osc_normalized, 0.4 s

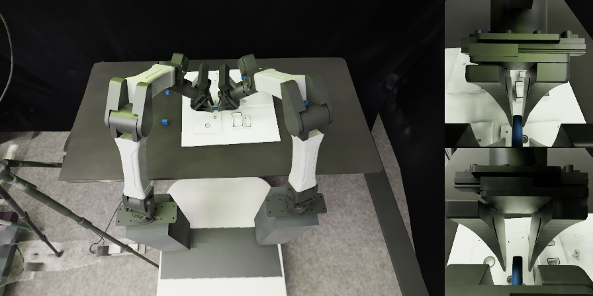R 381 -18 62, 7 81 -58, 100 -9 0, 11. L 384 19 66, -7 -82 -57, -100 8 1, 31. Camera -192 2 830, 46 -2 -89, -6 -100 -1

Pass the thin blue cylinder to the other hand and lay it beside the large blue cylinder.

[-0.002, 0.000, 0.000, 0.000, 0.000, 0.000, 1.00, 0.000, 0.000, 0.000, 0.000, 0.000, 0.000, 1.00]
